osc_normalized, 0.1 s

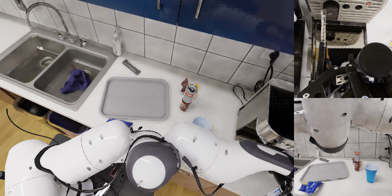R 435 -696 314, 80 14 -58, -17 98 0, 26. Camera 86 -300 1003, 49 21 -84, 39 -92 0

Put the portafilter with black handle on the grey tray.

[-0.002, 0.028, -0.001, 0.002, 0.006, -0.105, 1.00]
